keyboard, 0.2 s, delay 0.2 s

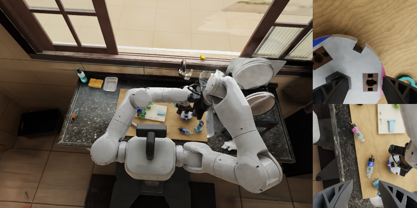R 203 812 387, -24 97 5, 23 0 97, 32. L 203 1152 564, 7 99 12, -84 -1 54, 47. Camera 1209, 1 88 47, 100 -1 0

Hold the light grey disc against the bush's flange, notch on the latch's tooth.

L> r12 w1 x46
